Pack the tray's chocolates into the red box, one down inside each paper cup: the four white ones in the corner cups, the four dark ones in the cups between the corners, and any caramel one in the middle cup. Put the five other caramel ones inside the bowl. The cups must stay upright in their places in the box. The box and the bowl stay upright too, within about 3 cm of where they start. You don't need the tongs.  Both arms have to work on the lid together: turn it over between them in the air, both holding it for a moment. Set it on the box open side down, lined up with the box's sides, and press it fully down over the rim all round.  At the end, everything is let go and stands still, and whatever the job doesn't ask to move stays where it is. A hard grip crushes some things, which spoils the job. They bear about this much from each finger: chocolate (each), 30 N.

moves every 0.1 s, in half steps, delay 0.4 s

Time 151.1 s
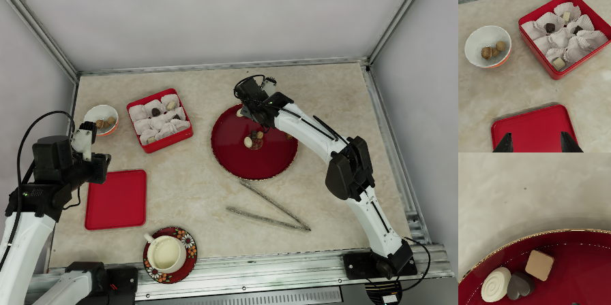C567 R526712382503582557592520467047 L415680321506575565599501489037

L484526471484492503500
L488528477486492503500
L487526481486494503500
L487524483488494503500
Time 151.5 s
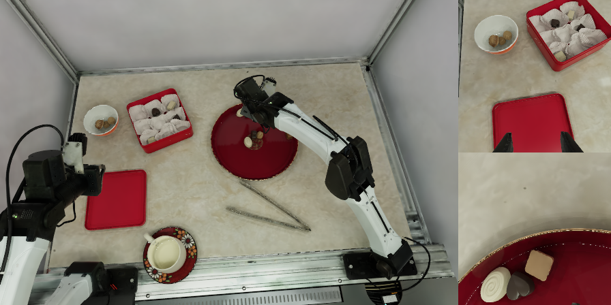C567 R526712382503582557592520467047 L414677313504575566600499496037

L487522485488494503500
L487522485488494503500
L489524491488496503500
R498498502 L490526497488496503500
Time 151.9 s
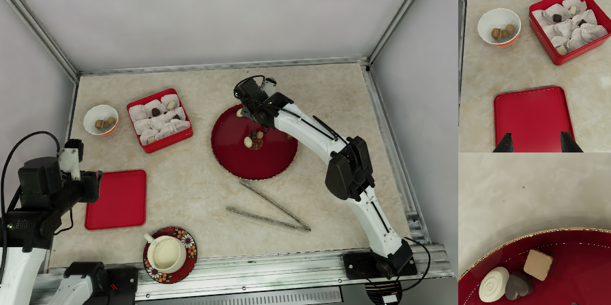C567 R527713382503582557593519467047 L413677309503575566600498498037

L492526501488496503500
L492526503488498505500
L492526505488498505500
L492526505488498505500
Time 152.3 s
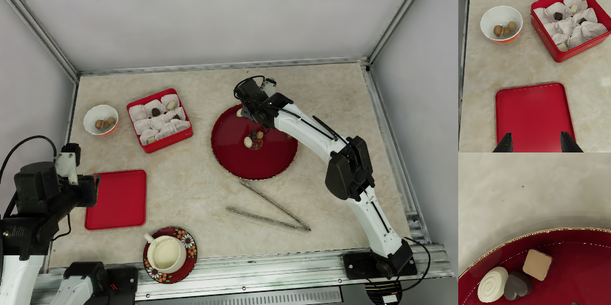C567 R526713382503582557593519467047 L413676307502575566600498499037

L494522506490498503500
L496518504492498503500
L498510502
hold
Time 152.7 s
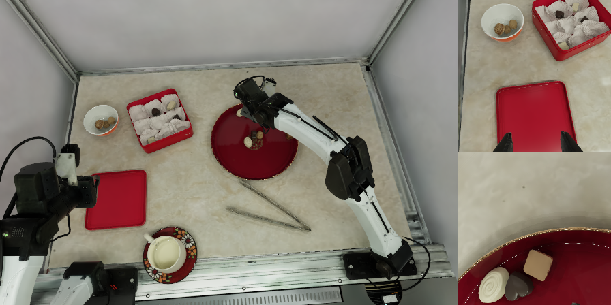C567 R526713382503582557592520467047 L412677307501576565600499499037

hold
L502496500
L502496498
L502496500
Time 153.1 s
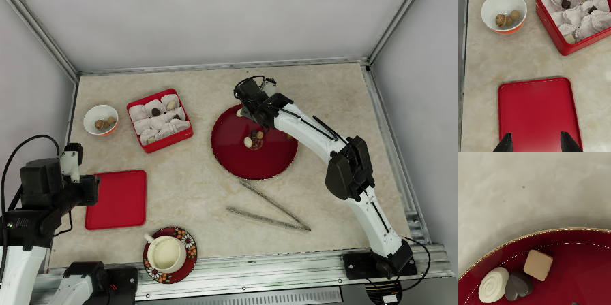C567 R526713382503582557592520467047 L411680308499580561600500501037

hold
hold
hold
hold
R498510506500508500500
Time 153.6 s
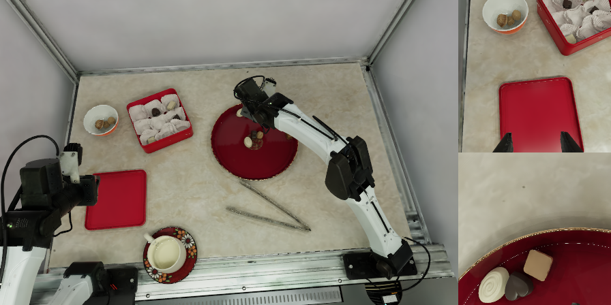C567 R526713382503582557592520467047 L411680308499579561600501501037

R497520510500516500500
R499534518500522500500
R509544519500524498500
R515532509498520496500
R519524509500514494500
R517512511502510494500
R515506517504508496500
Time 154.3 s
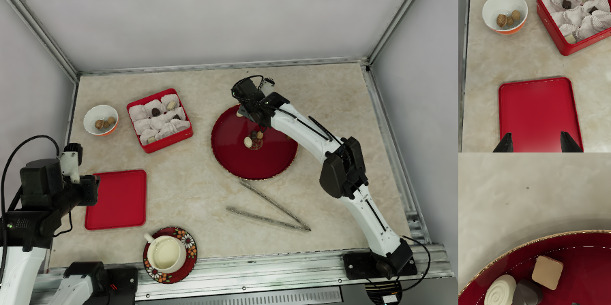C567 R524717385504582557590522462047 L411680308499579561600500501037

R515510517504506496500
R517512517504506496500
R517510517504506496500
R517512519504506496500
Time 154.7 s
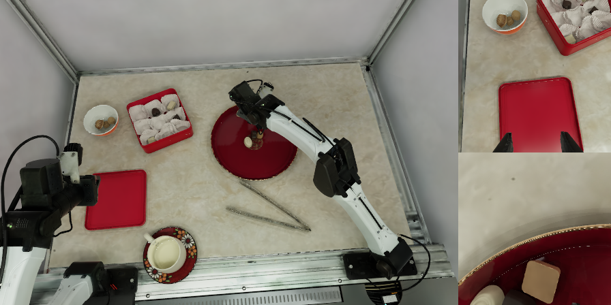C567 R524722385506583555589521459047 L411680308499579561600500501037

R515516517504506494500
R513514517504504496500
R513502517504504496500
R513500513504504496500
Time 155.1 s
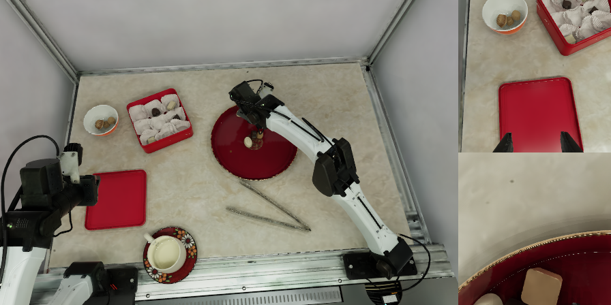C567 R525724386507583555588521458047 L411680308499579561600500501037

R513500511504504496495
R513500509502504496495
R513500509502504496494
R514500507502504496494
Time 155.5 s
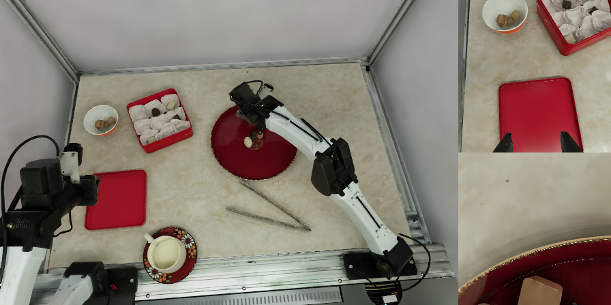C567 R525725388507583556588521458047 L411680308499579561600500501037

R512500507502504496494
R510500505502502496494
R506500502502502496494
R502498500500500498494
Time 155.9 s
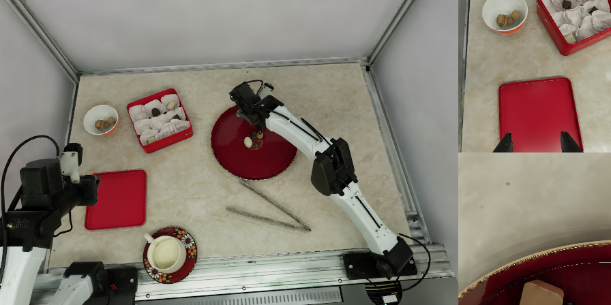C567 R526726388507583556588521457039 L411680308499579561600500501037

R500498500500500498494
R498498498500500500494
R500498498500500500494
R500498498500500500494
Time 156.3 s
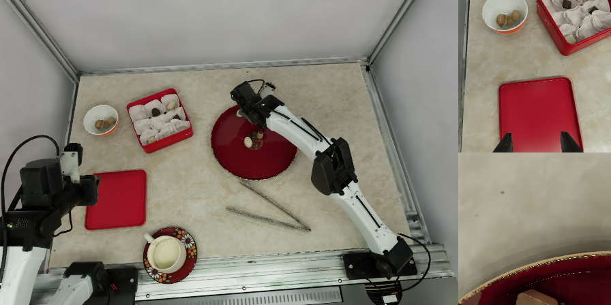C567 R527726389509582557588520456031 L411680308499579561600500501037

R500498498498500500494
R500498498500500500495
R500498498500500500495
R498498498500498500507
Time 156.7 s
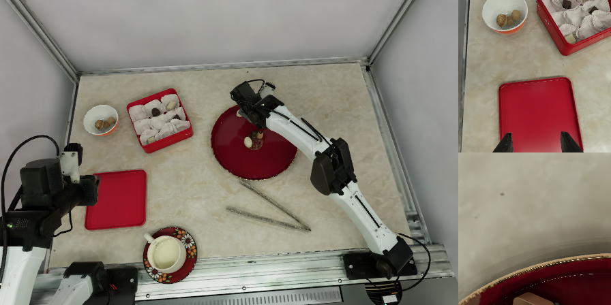C567 R527726389510582557588520456026 L411680308499579561600500501037

hold
hold
hold
R498498496
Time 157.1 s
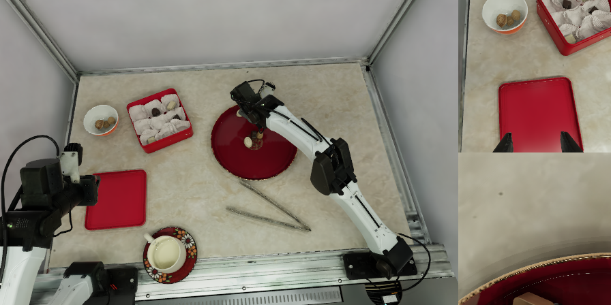C567 R527726389510582557588520456026 L411680308499579561600500501037

R498498496
R498498496
R498498496
R498498496
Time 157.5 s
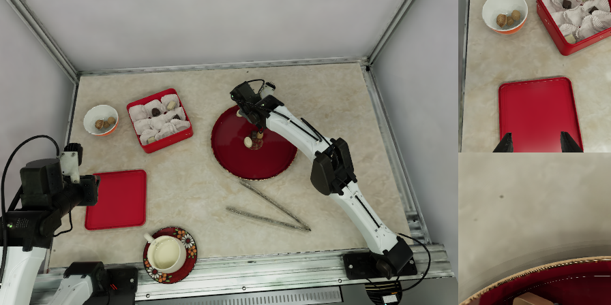C567 R527726389510581558588520456026 L411680308499579561600500501037

R498498496
R498498496
R498498496
R498498496
R498498496
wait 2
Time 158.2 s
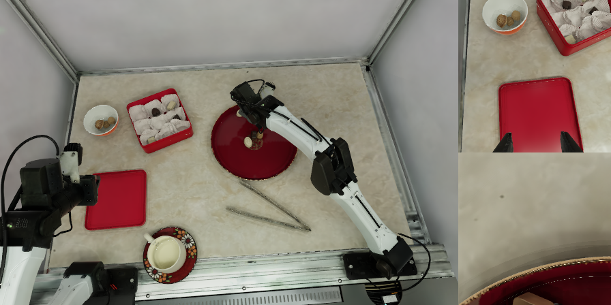C567 R527726389510581558588520457026 L411679308499579561600500501037

hold
hold
hold
R500476498504502502500
R498452496506502504500
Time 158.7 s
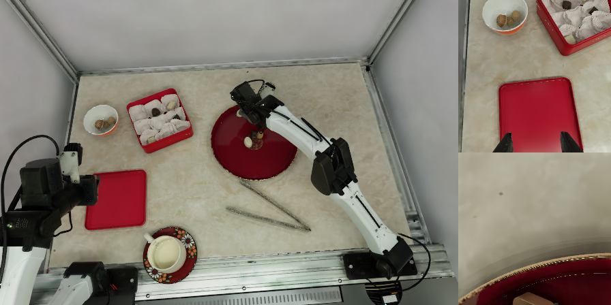C567 R527726389510582557588519457026 L411679308499579561600500501037

R493418483510498507500
R485382479515496509500
R461370459516482505500
R431366447518470501500
R423404431513460493500
R429446423505456486500
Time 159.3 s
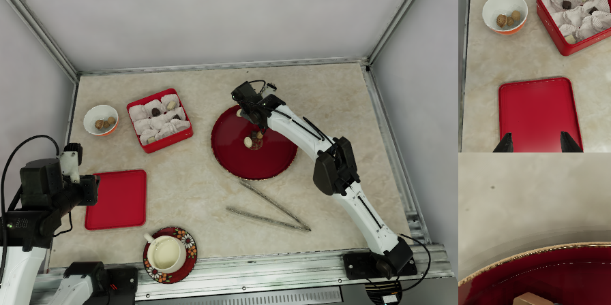C567 R529723385511584553589516457026 L411679308499579561600500501037

R454480443503466486500
R463490451501466484500
R461486449503464484500
R468476466507472490500
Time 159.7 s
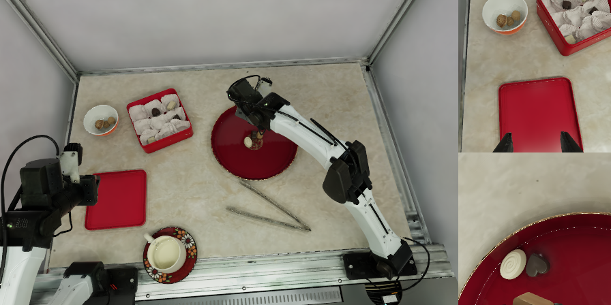C567 R519705374501582558595518474026 L411679308499579561600500501037

R461472455509468491500
R450472446509464493500
R457476457508470495500
R451488453510472497500
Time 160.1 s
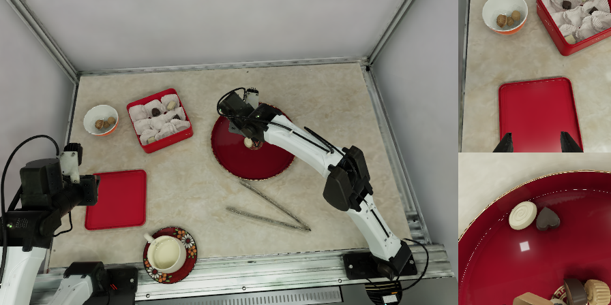C567 R515708365500585553599507490026 L411679308499579561600500501037

R451498451510472499500
R457504453510476499500
R460518473512482505500
R464526496515490509500
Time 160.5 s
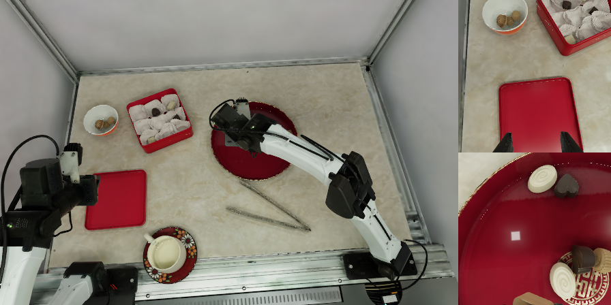C567 R510708355496586551600501506026 L411679308499579561600500501037

R471532512515496511500
R473516518515498513500
R472510524515500515500
R474514524515502513500
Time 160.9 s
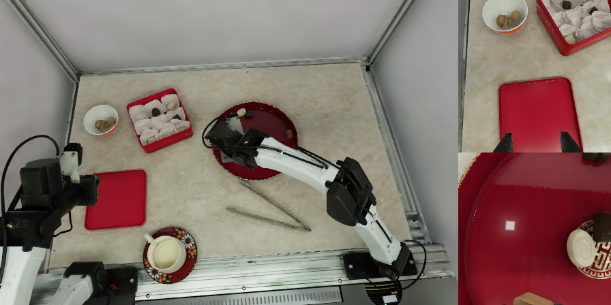C567 R507715346496587548598495518026 L411679308499579561600500501037

R478518523513502511500
R481520521513502509500
R483522519511502509500
R485526519512502507500
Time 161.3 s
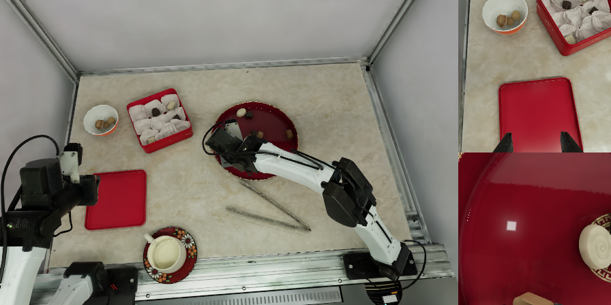C567 R507719346494587550598497519026 L411679308499579561600500501037

R485526519510502507500
R485524519510502505500
R487526517510502505500
R489532515508502503500
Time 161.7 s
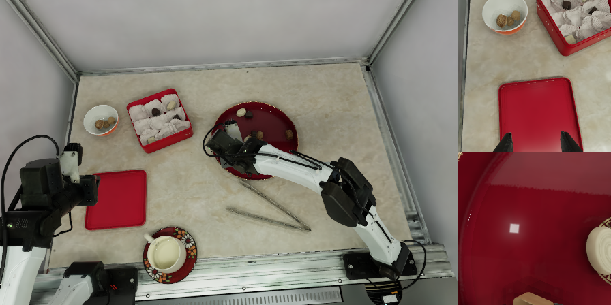C567 R506721346492586551598498519026 L411679308499579561600500501037

R489532515508502503500
R489530515508502503500
R491530515508502503514
R491530513508502501508
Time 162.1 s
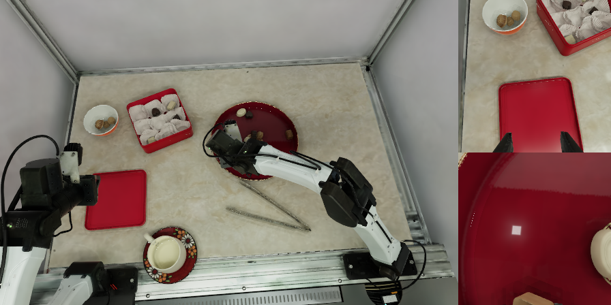C567 R505721347491585551598499519026 L411679308499579561600500501037

R493530514506502500505
R491528513506502500500
R493526512506502500500
R495514512506502500500
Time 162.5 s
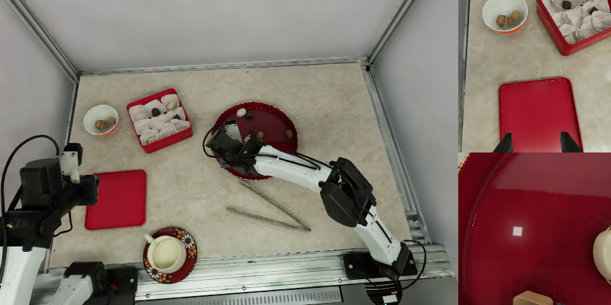C567 R505721347490585552598500519037 L411679308499579561600500501037

R497500510506502500500
R497490508506502502500
R500492506
R502494502
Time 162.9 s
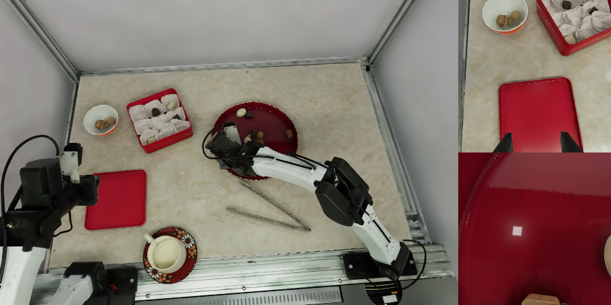C567 R504726347490585552598500519035 L411679308499579561600500501037

R502496500
R502496498
R502494498
R502494498
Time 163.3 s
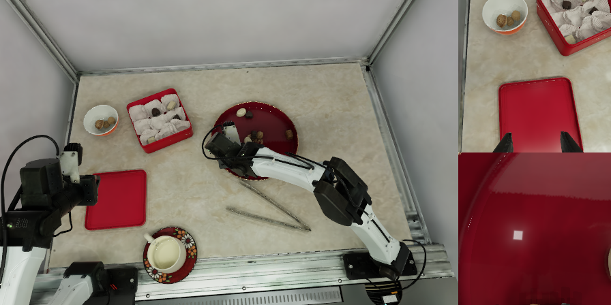C567 R504726349490583554598500518035 L411679308499579561600500501037

R502496498
R500494498
R500492500
R500494500
R500492500
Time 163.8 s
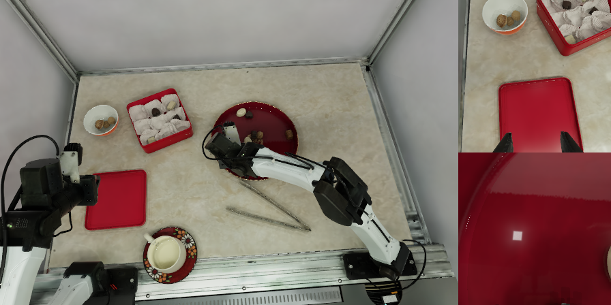C567 R504726349490584554598500518035 L411679308499579561600500501037

R500492500
R500494500
R500494500
R500494500
R500494500
R500494500
R498494500
R498494500
R498494500
R498494502
R498494502
R498496500
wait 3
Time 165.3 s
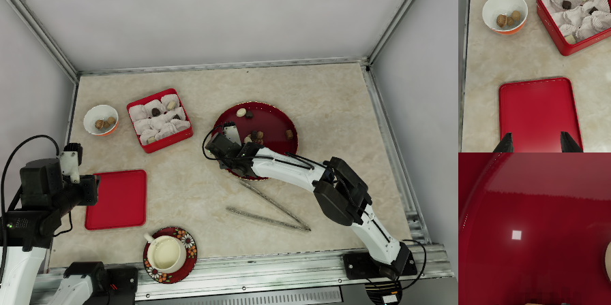C567 R504726348491584554598500518035 L411679308499579561600500501037

hold
R500486500
R500470500
R500436500
R498404502
R507378511500494498507
R523368516500488494507
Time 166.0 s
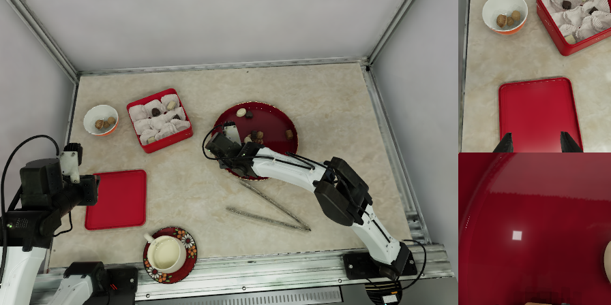C567 R505725348491584554598499518035 L411679308499579561600500501037

R549408521495476482506
R568452527490464473500
R574492527484456467500
R567514521482450465500
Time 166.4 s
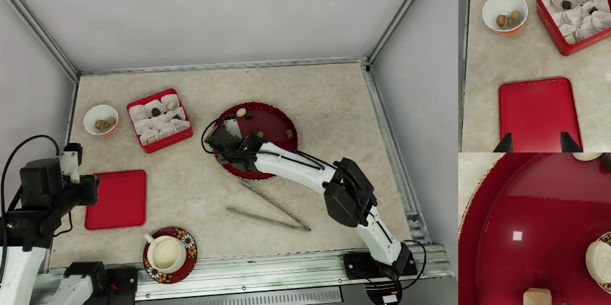C567 R504710349489583555598500519040 L411679308499579561600500501037

R554520508482446465500
R542518501482442467500
R538514499482442469500
R538512499482442471500
